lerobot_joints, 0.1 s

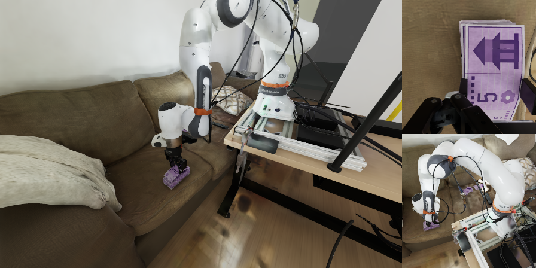R joints 52 61 3 -109 -12 171 -15, 291 464 235, -1 1 -100, -99 16 1, 62. Camera -76 812 779, 44 -70 -56, -85 -53 0
{"j1.pos": 52.2, "j2.pos": 61.2, "j3.pos": 3.2, "j4.pos": -109.5, "j5.pos": -12.4, "j6.pos": 170.8, "j7.pos": -14.6, "grip.pos": 70}

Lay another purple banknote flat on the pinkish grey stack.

{"j1.pos": 53.4, "j2.pos": 65.2, "j3.pos": 2.2, "j4.pos": -105.1, "j5.pos": -13.1, "j6.pos": 170.1, "j7.pos": -14.8, "grip.pos": 25}
